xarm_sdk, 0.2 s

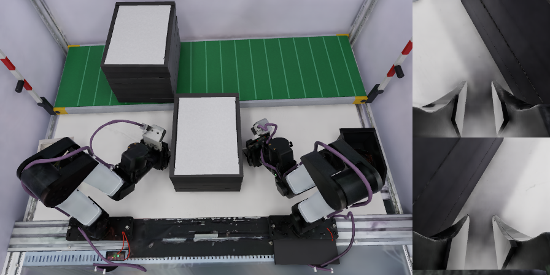R 266 -165 21, 77 47 -43, 48 -87 -8, 32. L 263 122 20, 79 -43 -44, -45 -89 5, 32. Camera -177 -51 953, 46 3 -89, 0 -100 -4
right.set_servo_cartesian([265.8, -165.1, 20.7, -169.7, -64.0, 19.7])
right.set_gripper_position(333)
left.set_servo_cartesian([262.8, 122.2, 19.6, 173.2, -63.9, -20.7])
left.set_gripper_position(334)

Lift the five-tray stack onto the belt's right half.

right.set_servo_cartesian([270.7, -161.5, 27.6, -170.4, -66.1, 21.4])
right.set_gripper_position(328)
left.set_servo_cartesian([265.9, 112.8, 28.9, 171.5, -66.3, -21.2])
left.set_gripper_position(327)
